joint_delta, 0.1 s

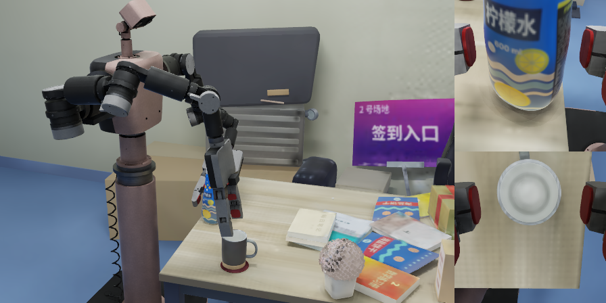R joints 9 78 137 46 -57 59 20, 501 -276 145, 18 1 -98, 5 -100 0, 106. L joints -96 -69 147 -111 -49 41 35, 330 -27 73, 10 -88 -47, -99 -11 0, 106. Camera 993 -1679 931, -32 88 -34, 94 34 0

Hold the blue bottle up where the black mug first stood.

R500500500500500500500501 L510483480497505525507456
